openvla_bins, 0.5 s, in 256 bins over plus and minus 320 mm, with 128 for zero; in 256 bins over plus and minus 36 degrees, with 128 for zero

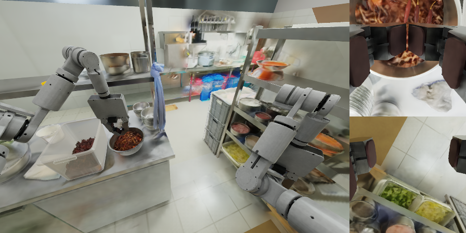R 457 330 605, 2 81 58, -75 -38 55, 101. L -339 108 757, -3 72 69, -99 6 -11, 13. Base. Camera 683, -1 -82 -58

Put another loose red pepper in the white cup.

128 128 128 128 128 128 255 128 152 145 107 159 144 32 128 128 128
